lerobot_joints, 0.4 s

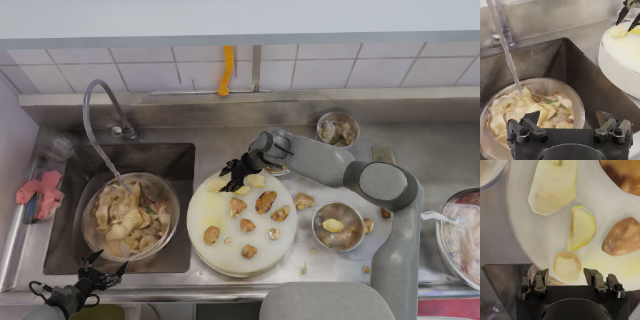R joints 38 78 -101 68 -99 13 37, 545 132 112, 0 58 -81, -100 -2 -1, 59. L joints 97 -67 -89 -115 -5 28 73, 290 456 135, 74 -30 -60, -39 -92 -2, 89. Camera 54 53 1255, 45 1 -89, 0 -100 -1
{"right_j1.pos": 38.4, "right_j2.pos": 77.8, "right_j3.pos": -100.9, "right_j4.pos": 67.8, "right_j5.pos": -99.2, "right_j6.pos": 13.2, "right_j7.pos": 36.8, "right_grip.pos": 65, "left_j1.pos": 97.3, "left_j2.pos": -67.2, "left_j3.pos": -89.0, "left_j4.pos": -115.1, "left_j5.pos": -4.8, "left_j6.pos": 28.3, "left_j7.pos": 72.7, "left_grip.pos": 100}

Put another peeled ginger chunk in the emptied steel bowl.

{"right_j1.pos": 35.5, "right_j2.pos": 78.1, "right_j3.pos": -99.3, "right_j4.pos": 66.5, "right_j5.pos": -100.2, "right_j6.pos": 12.8, "right_j7.pos": 35.8, "right_grip.pos": 66, "left_j1.pos": 97.3, "left_j2.pos": -67.2, "left_j3.pos": -89.0, "left_j4.pos": -115.1, "left_j5.pos": -4.8, "left_j6.pos": 28.3, "left_j7.pos": 72.7, "left_grip.pos": 100}
